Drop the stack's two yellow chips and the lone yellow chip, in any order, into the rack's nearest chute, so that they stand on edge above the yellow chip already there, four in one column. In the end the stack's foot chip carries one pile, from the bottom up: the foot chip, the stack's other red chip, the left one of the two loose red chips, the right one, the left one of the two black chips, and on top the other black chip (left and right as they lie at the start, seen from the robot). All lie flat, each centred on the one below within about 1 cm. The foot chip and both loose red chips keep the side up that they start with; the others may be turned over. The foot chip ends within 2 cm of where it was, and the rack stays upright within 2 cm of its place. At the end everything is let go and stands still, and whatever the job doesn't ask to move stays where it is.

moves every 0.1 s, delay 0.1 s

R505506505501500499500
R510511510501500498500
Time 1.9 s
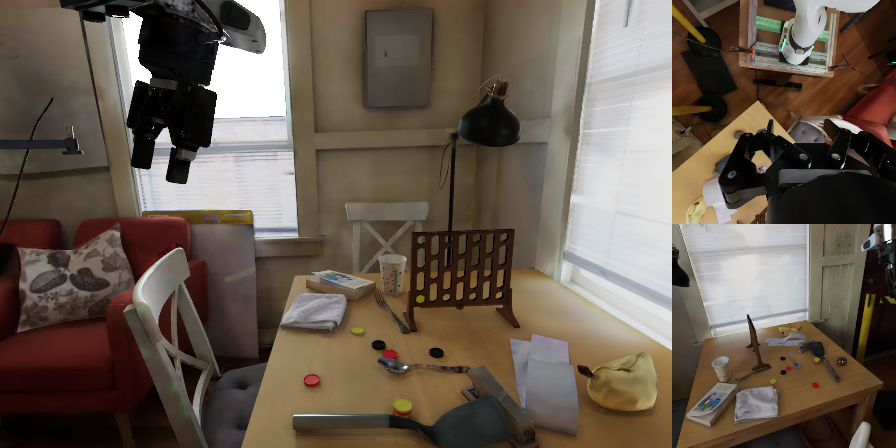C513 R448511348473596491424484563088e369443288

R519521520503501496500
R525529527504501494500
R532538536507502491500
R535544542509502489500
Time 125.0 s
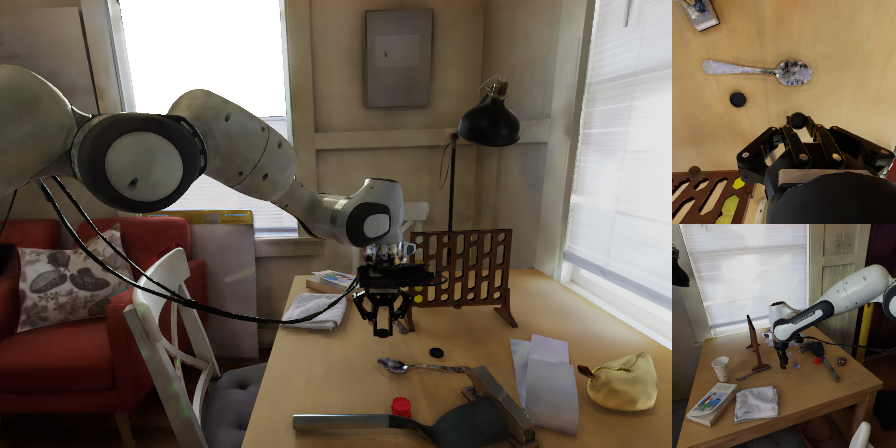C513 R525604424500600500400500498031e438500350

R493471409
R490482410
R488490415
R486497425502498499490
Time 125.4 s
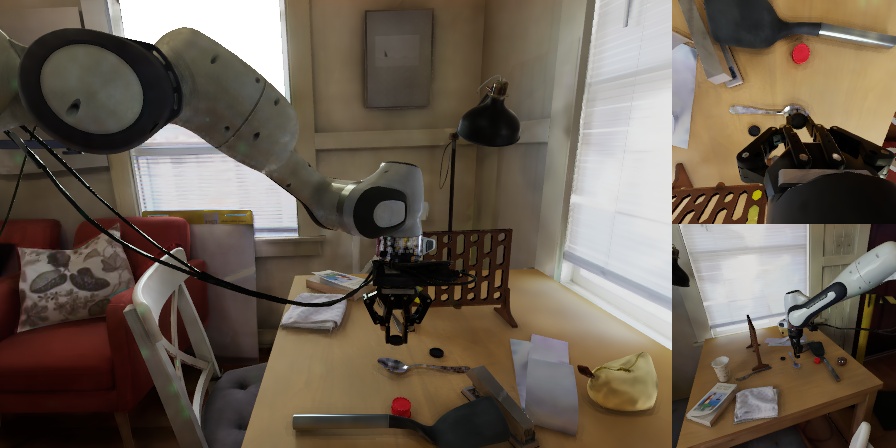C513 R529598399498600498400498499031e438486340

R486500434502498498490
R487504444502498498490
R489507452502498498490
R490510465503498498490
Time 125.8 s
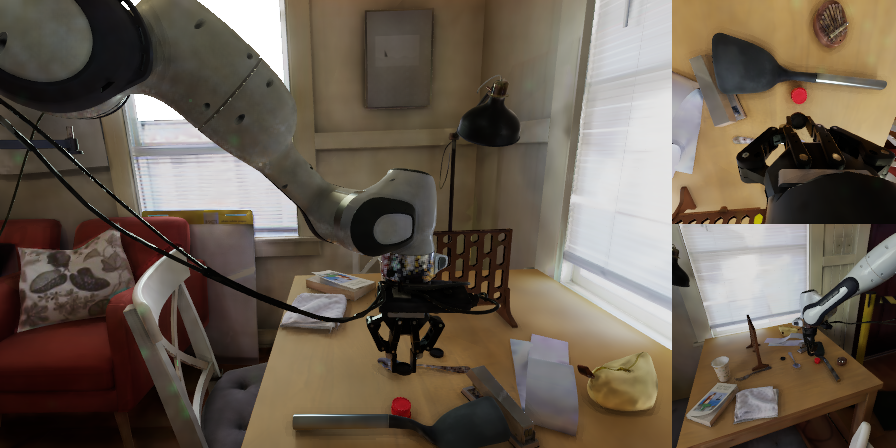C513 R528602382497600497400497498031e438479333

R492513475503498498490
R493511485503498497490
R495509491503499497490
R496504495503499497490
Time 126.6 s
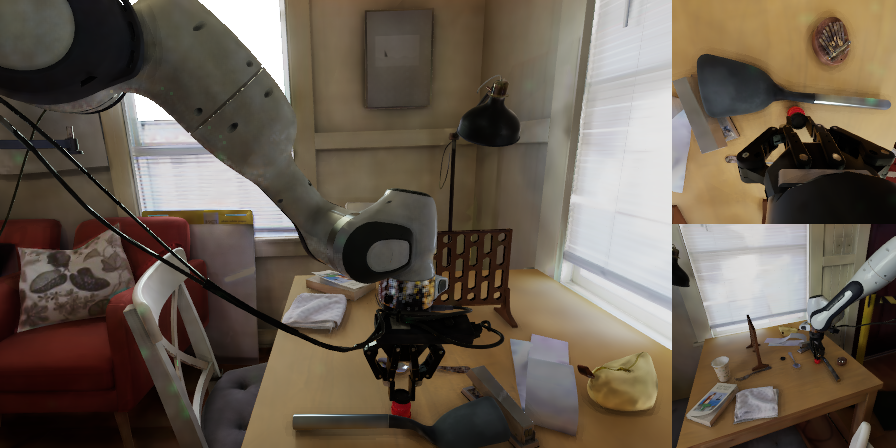C513 R526607376497600498400497498031e439478331

R500498497502499497490
R499497497
R498496498
R497494499
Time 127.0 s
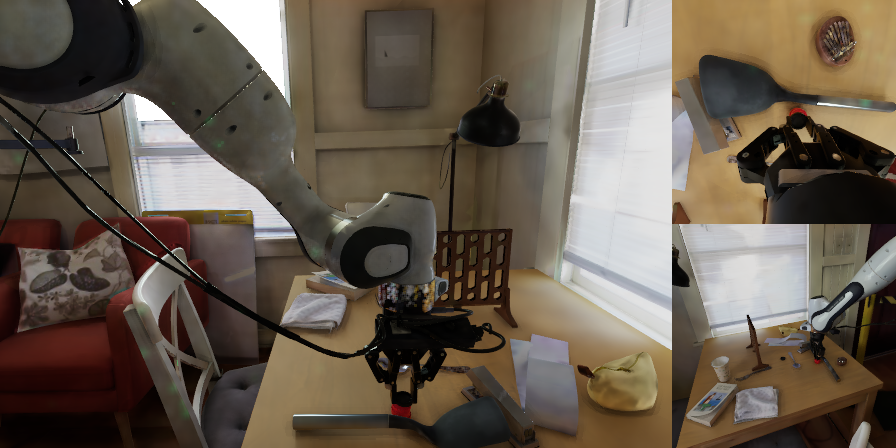C513 R527608376500600499400500497031e438478331

R497494500
R498495500
R499498500
hold
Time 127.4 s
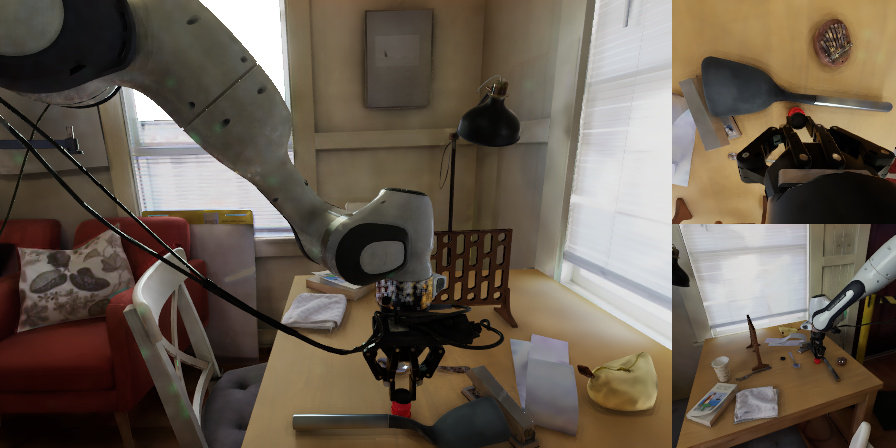C513 R526606376500600500400500497031e437476331

R500502500
R501502500
R501502501
R501502501
R501502501
R501502501
R501502501
R501502501
R501504501
R502507502
R502508502
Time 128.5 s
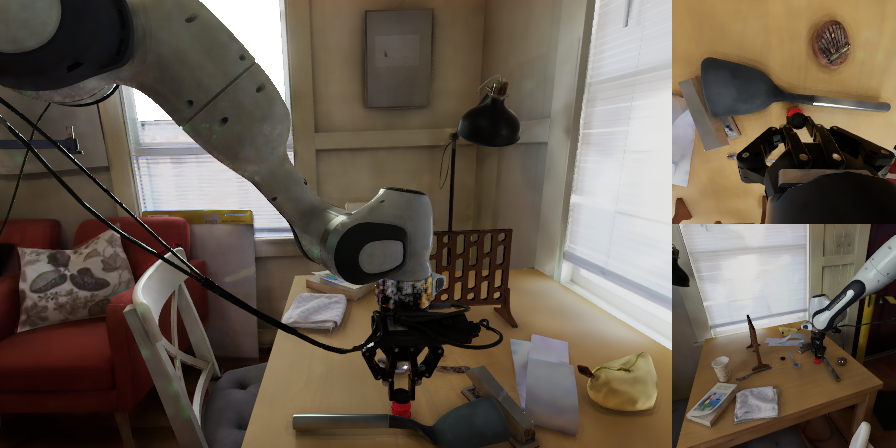C513 R526607375500600499400500497031e437476331

R502509503
R503508503
R504506503
R504504503
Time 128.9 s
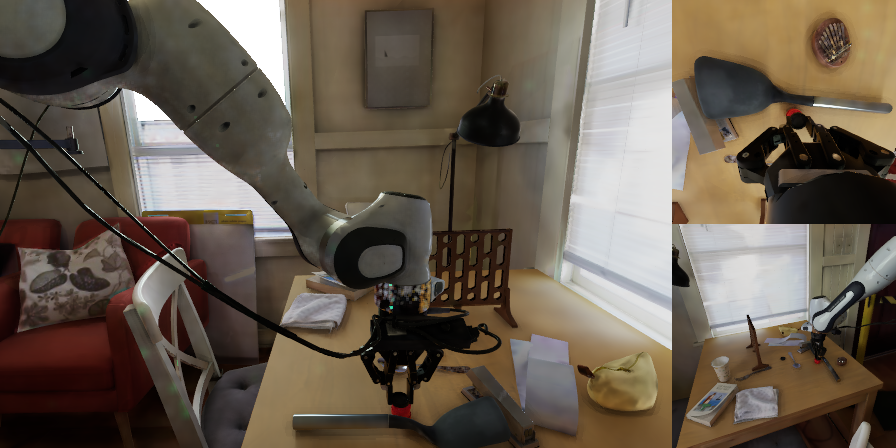C513 R525609375499600499400499497031e438477331

R505503503
R505502503
R504502503
R504502502
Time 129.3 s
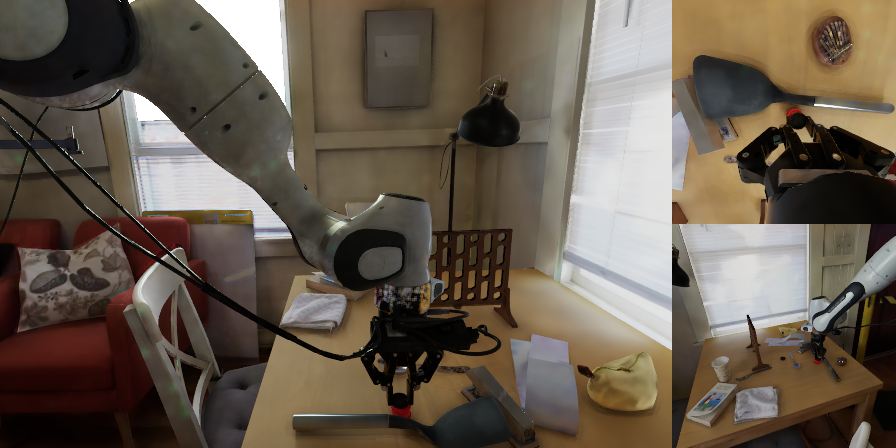C513 R525609376500600499400500497031e438477331

R503501502
R502501501500500500514
R501500501500500500513
R500500500500500501513
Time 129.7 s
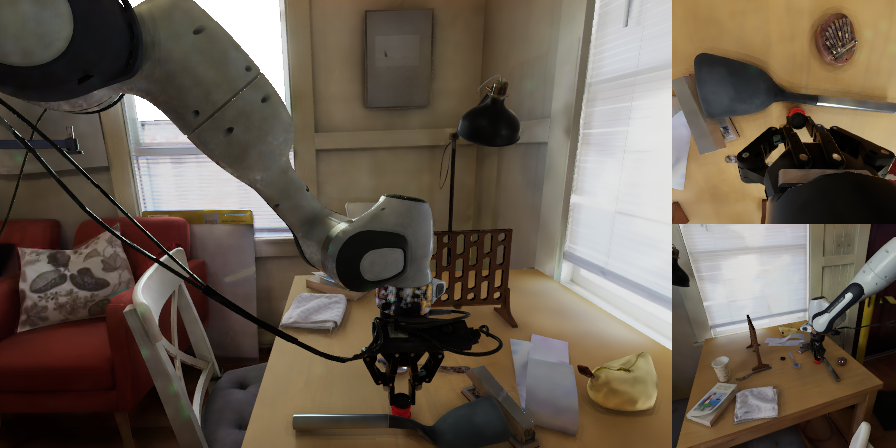C513 R526609376500600500400500497040e438478331

hold
hold
hold
R498499499
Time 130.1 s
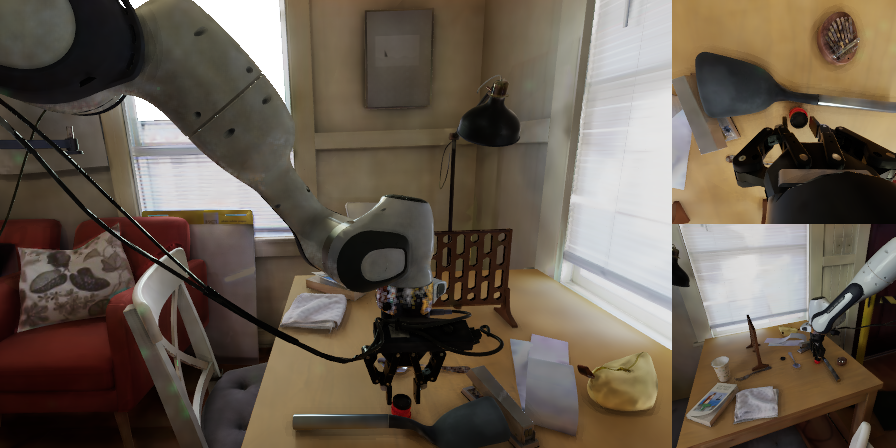C513 R527609376500600500400500497044e438478331

R498499499
R498499499
R498499499
hold
R500490500
R501481501
R507471512502503499500
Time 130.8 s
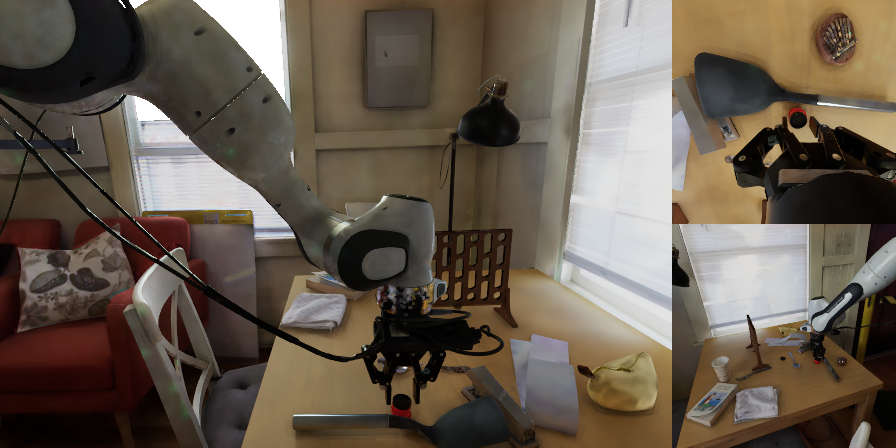C513 R527609376499600499400499497044e438478331

R512463521504506499500
R522464538508514498500
R529469550511521497500
R536481559513527496500
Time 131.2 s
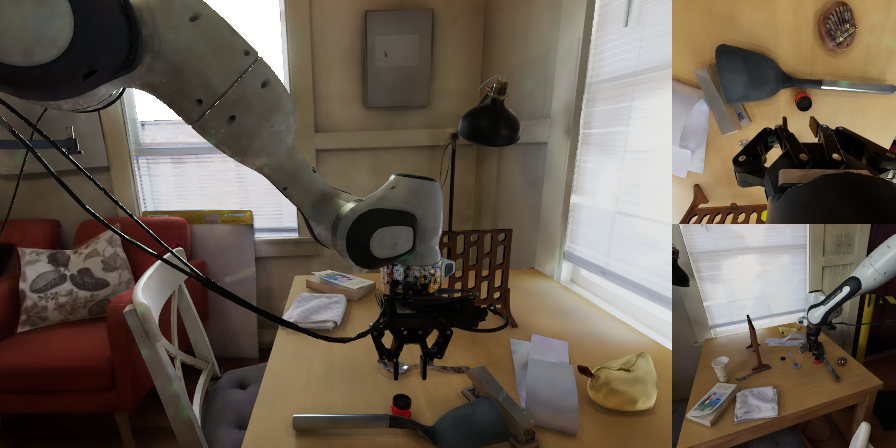C513 R532598385501600507400501506044e438479332

R540493564514529495500
R541505563514529495500
R544512561514528495500
R543517555513526495500
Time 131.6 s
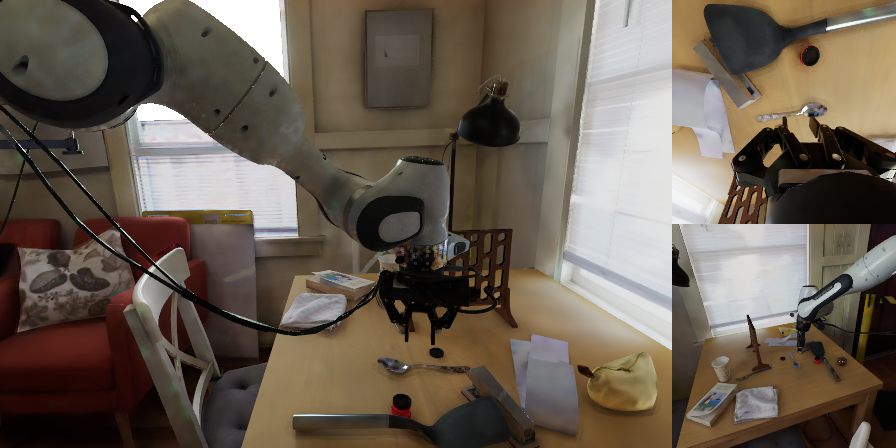C513 R541595403507598520405500532044e440485336

R542518550512524494500
R537521542509519494505
R533524536507515495505
R526525526504510496500
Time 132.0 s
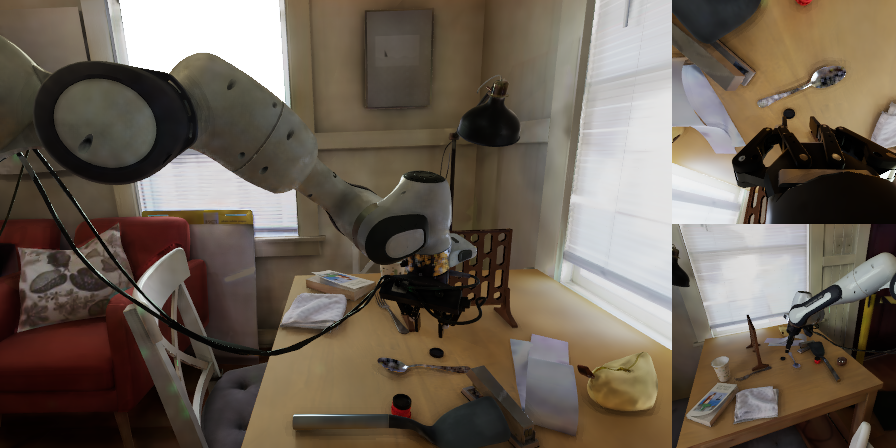C513 R549600416513595528413498549049e444498341

R522526518502507496500
R518523511501505496500
R514519506501504496500
R511512504500504497500
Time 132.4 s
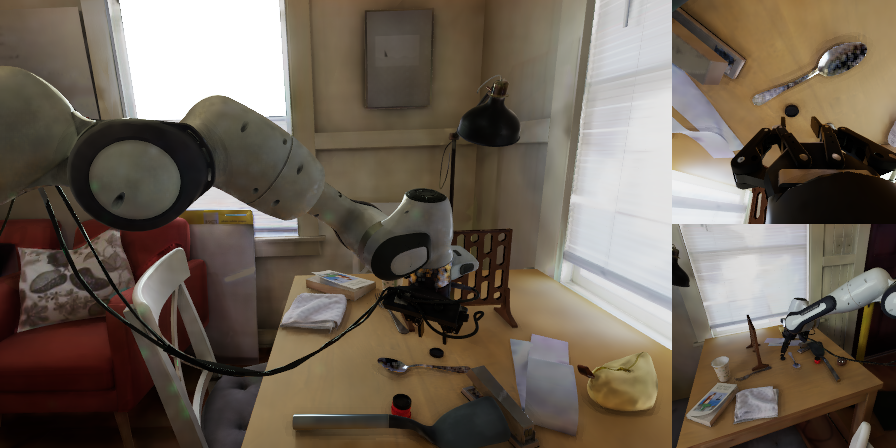C513 R552607420515595529415497552049e445507343

R510505503500504497500
R509501502500503497500
R507500502500503497500
R505501501499503497500
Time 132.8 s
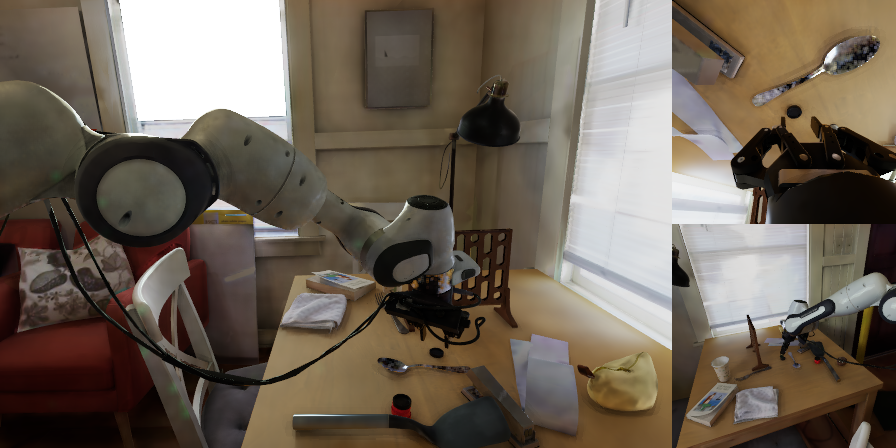C513 R553608420516594530415498552049e446510344

R505501500499503498500
R504502501499503498500
R504502501
R503501500
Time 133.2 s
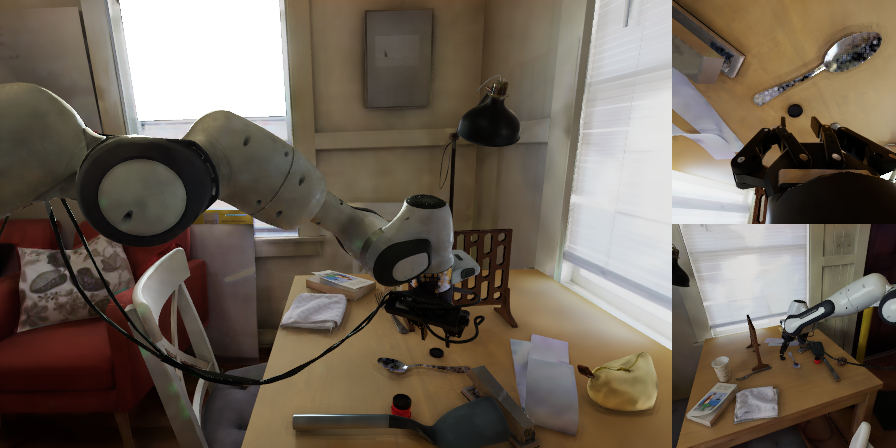C513 R554608421517594529416499554049e445511344

R502501499
hold
hold
hold
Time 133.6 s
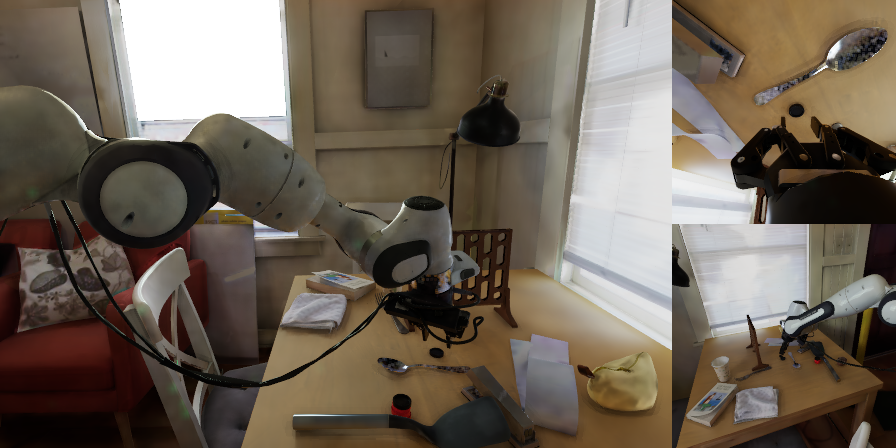C513 R554609421518594528417500555049e445511345

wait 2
R499505500
R499510500
R499514500
R499516501
R500514501
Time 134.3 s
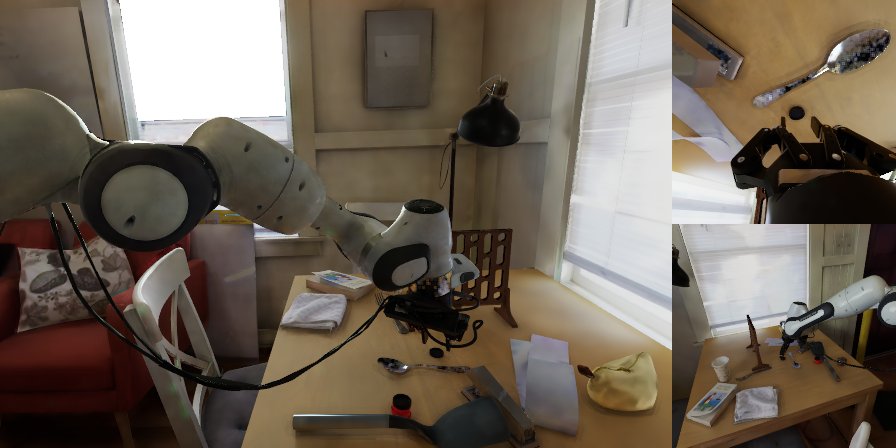C513 R554612420518594528417499555049e445513345

R501511502
R501507502
R501504503
R501502503
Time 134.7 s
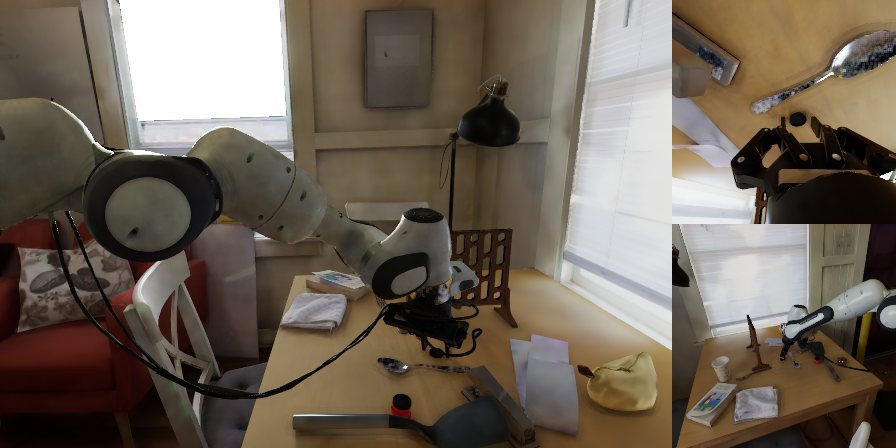C513 R554615420518594528417500555049e446515345

R500501502
R500500502
hold
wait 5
R500500501501499500473
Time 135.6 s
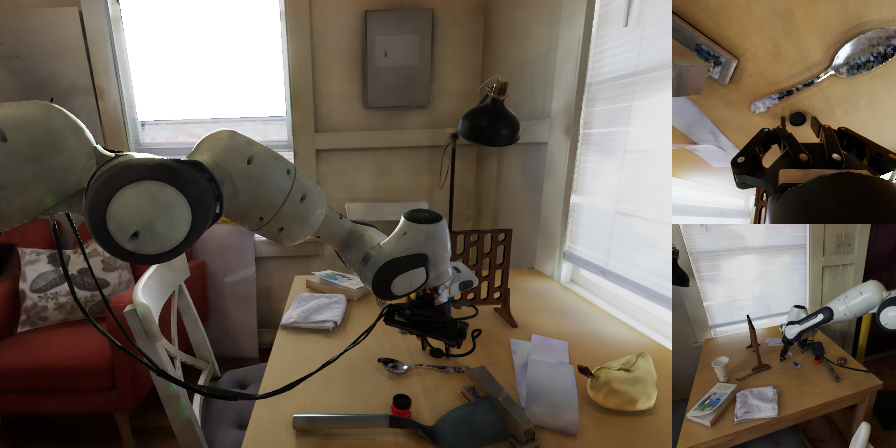C513 R554615421518594528417500555049e446515345

R500500500501499500473
R500500500500499500476
R500500499500499500486
R500500499500499500493
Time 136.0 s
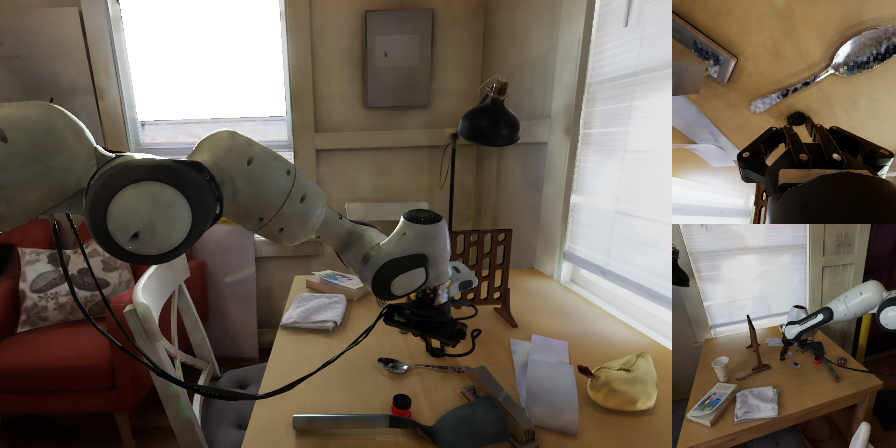C513 R554615421518594528417500555030e446515345

R500500499500499500493
R500500499500499500493
hold
hold
hold
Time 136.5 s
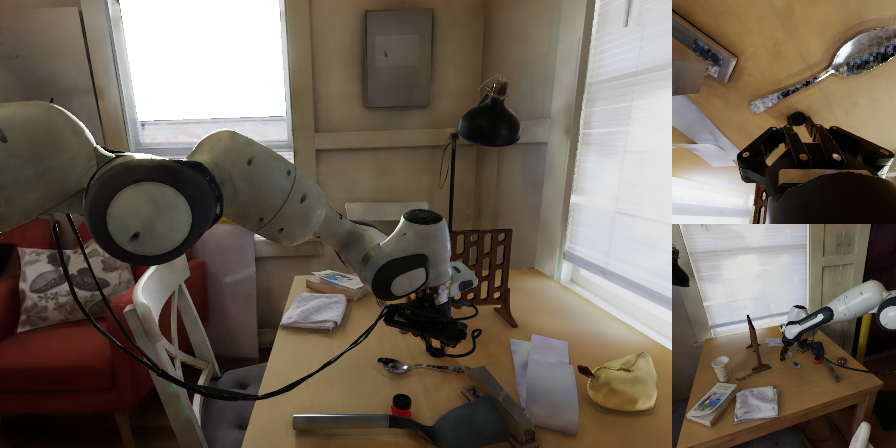C513 R554615421518594529416500555030e446515345

hold
R499491499500500500471
R499481499
R495467493
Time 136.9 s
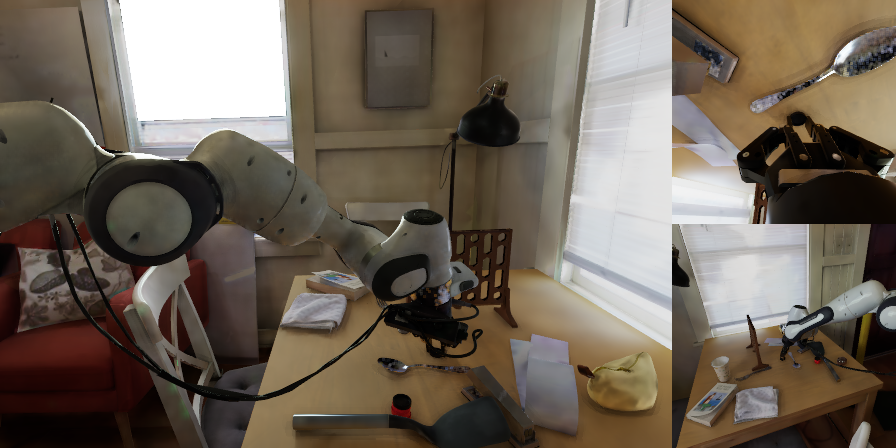C513 R554614421519594529416500554030e446514345

R490454486500499500490
R475451467499490501490
R460454450499482502490
R447464434498476503490
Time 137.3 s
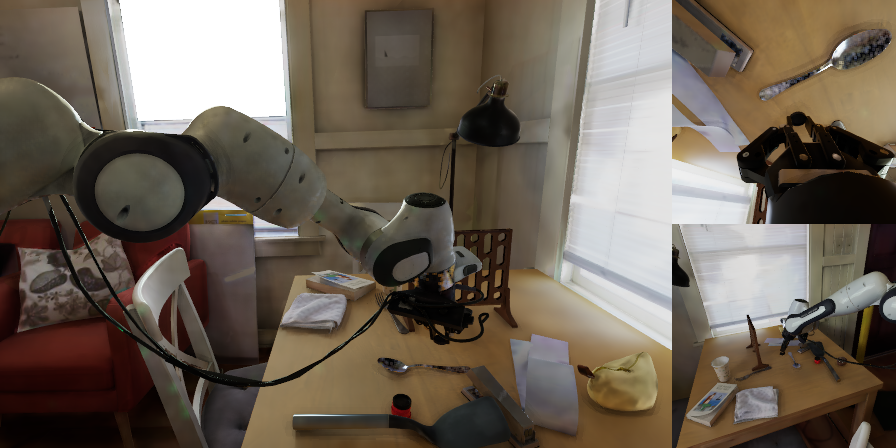C513 R555603417519593531412502548030e445504340

R438473426498473503490
R433483426498473503490
R432490430499474503490
R437495438499477502490
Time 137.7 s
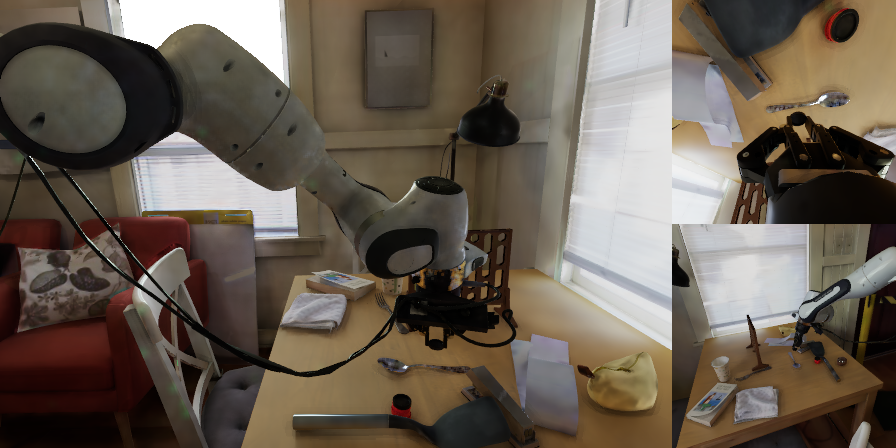C513 R545598398509594534402501522030e445487328

R442498444499479502490
R450501452500482501490
R455503458500485501490
R463506467500491501490
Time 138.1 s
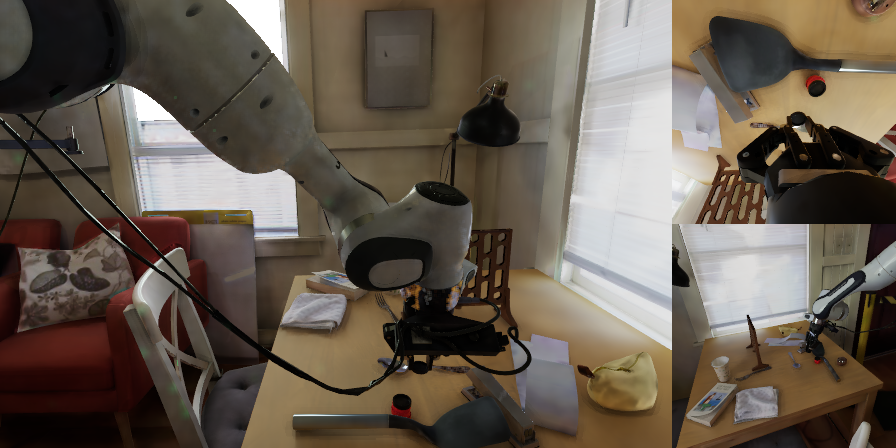C513 R534600384500594534400500500030e443478318

R470509474500496501490
R477509483
R483508490
R487503494
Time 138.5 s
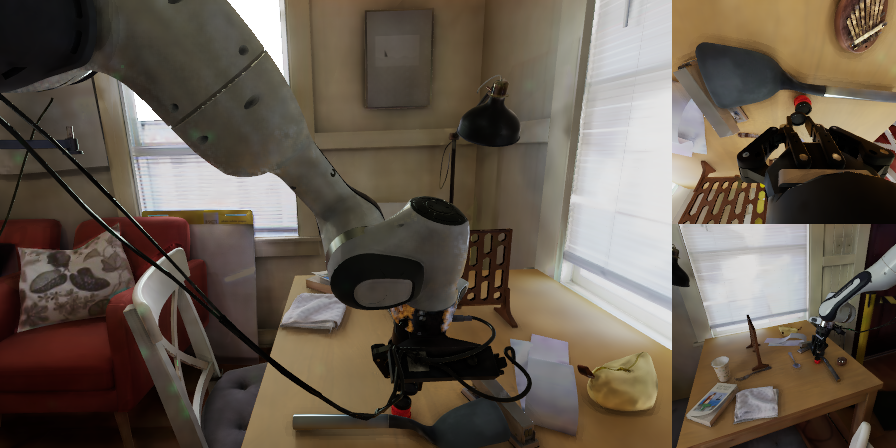C513 R528605378498594533400500495030e442476315

R490499495
R492497496
R493497496
R493496496
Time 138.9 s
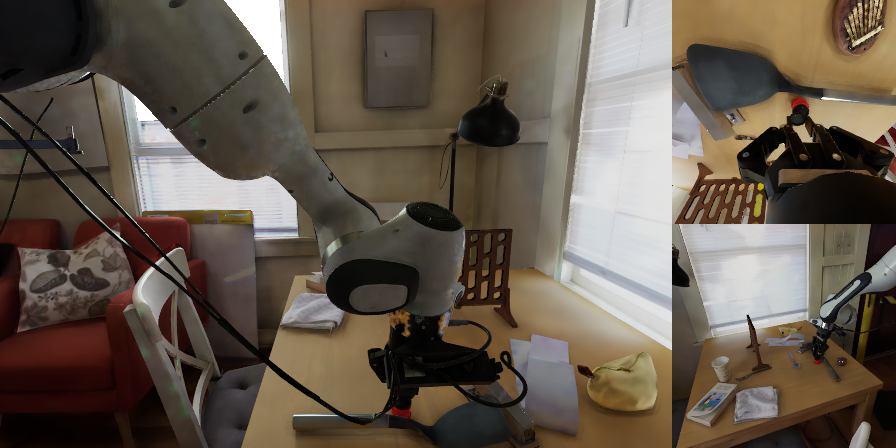C513 R528605378498594533400500495030e442476315

R493496495
R493496495
R494496495
R496496496
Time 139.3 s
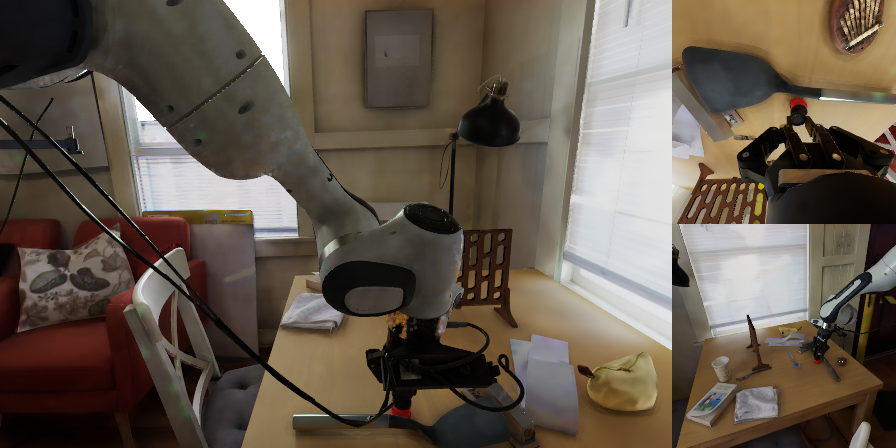C513 R527605378498594534400499496030e442475315

R498497497
R500499498
hold
R501502500
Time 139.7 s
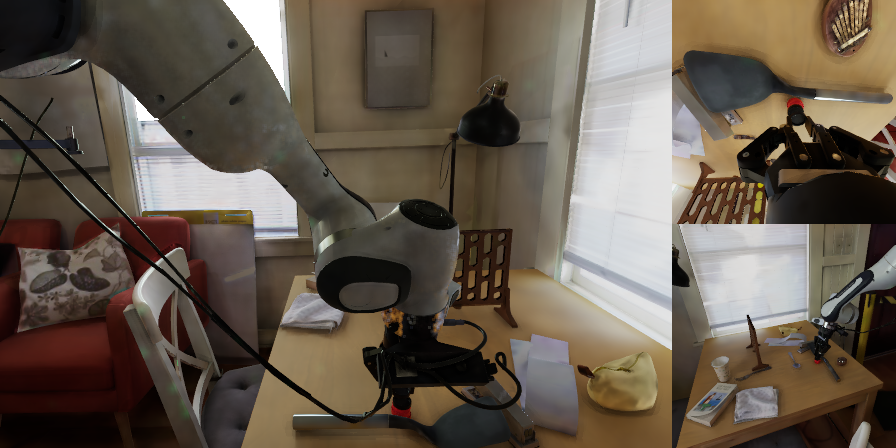C513 R526604377498594534400500497030e441474315

R501502500
R501502501
R502502501
R501501502
R501501502
R501501502
R501501502
R502504502
R502507501
R502508501
R503509501
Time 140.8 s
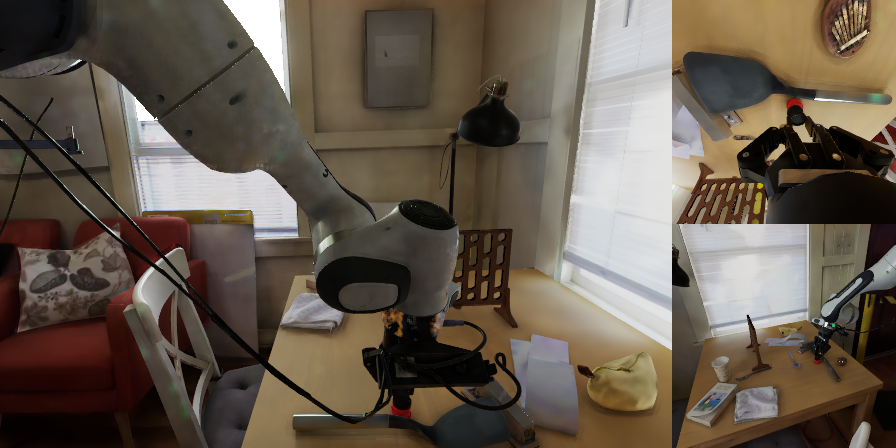C513 R525604377498594534400499497030e441474315

R503508501
R504507502
R504506502
R504504502
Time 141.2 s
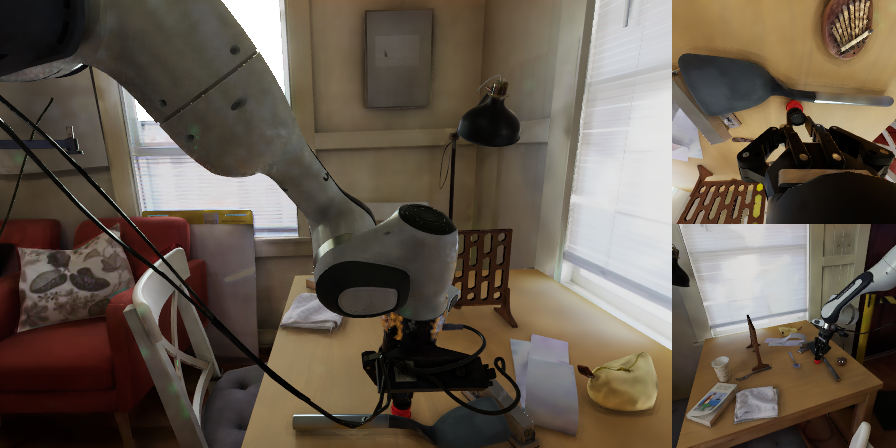C513 R525606376498594534400499497030e441474315

R504504502
R504504502
R504503502
R504503502
R504501502501500500515
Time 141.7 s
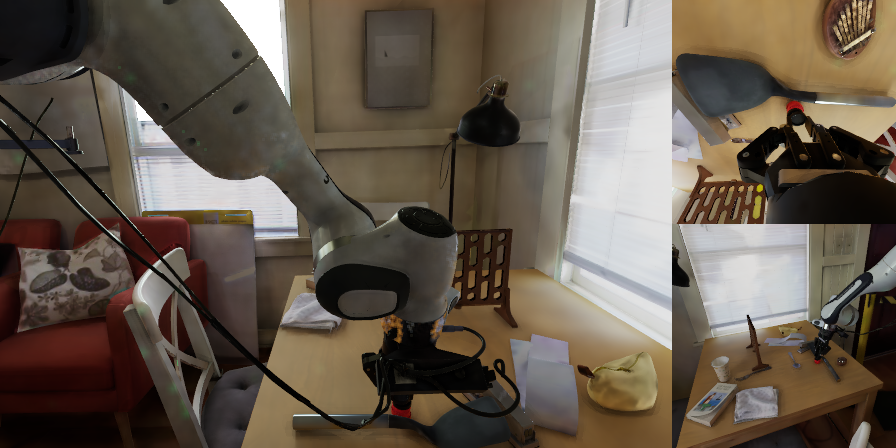C513 R526607377498594534400499497030e441475315

R503500501500500500515
R501500500500500500515
R500499500500500500508
hold
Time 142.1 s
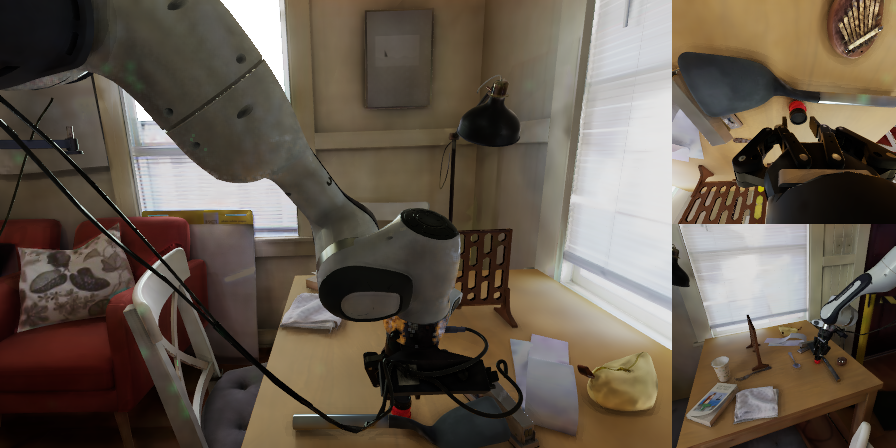C513 R526607377499594534400500497045e442476315

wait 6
R498490499
R498480499
R494466498
R490453496
R483449494
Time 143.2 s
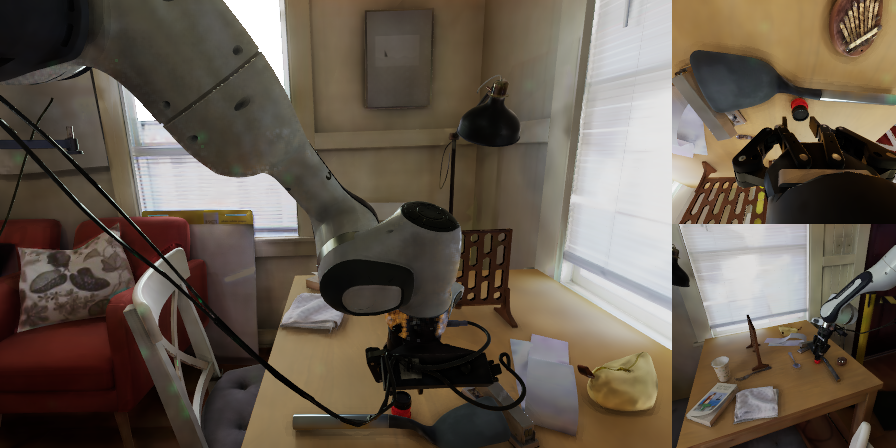C513 R528602377500594534400502496045e440473315

R476450491
R471458489499501503500
R469465487499501503500
R471474487499501503500
